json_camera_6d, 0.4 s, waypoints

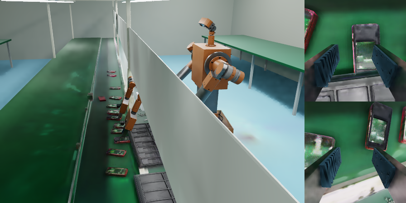R -249 100 2112, -35 77 53, 5 -55 83, 46. L -192 217 1808, -42 87 28, -11 -35 93, 46. Camera 879, 0 -94 -34
{"right": {"position": [-0.249, 0.100, 2.112], "rotation": [-0.934, -0.323, -0.152, 0.055, -0.551, 0.833], "gripper": 0.046}, "left": {"position": [-0.192, 0.217, 1.808], "rotation": [-0.903, -0.358, -0.238, -0.106, -0.351, 0.930], "gripper": 0.046}}

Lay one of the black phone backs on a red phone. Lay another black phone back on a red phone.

{"right": {"position": [-0.169, 0.121, 2.024], "rotation": [-0.937, -0.258, -0.234, -0.097, -0.453, 0.886], "gripper": 0.048}, "left": {"position": [-0.152, 0.228, 1.748], "rotation": [-0.856, -0.482, -0.187, -0.007, -0.350, 0.937], "gripper": 0.088}}
